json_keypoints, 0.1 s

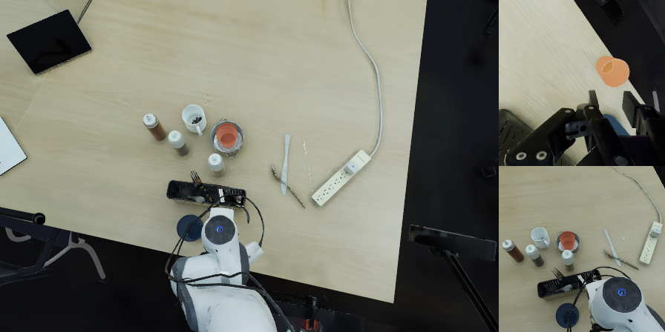R 312 222 116, -10 7 -99, -75 65 12, 32. Camera 286 120 1284, 25 4 -97, 16 -99 0
{"arm": {"points": [323.7, 214.4, 234.7, 331.3, 205.2, 112.5, 292.2, 239.3, 118.7]}}

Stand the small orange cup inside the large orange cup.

{"arm": {"points": [310.9, 207.3, 238.0, 321.4, 197.7, 116.1, 282.8, 231.7, 121.1]}}
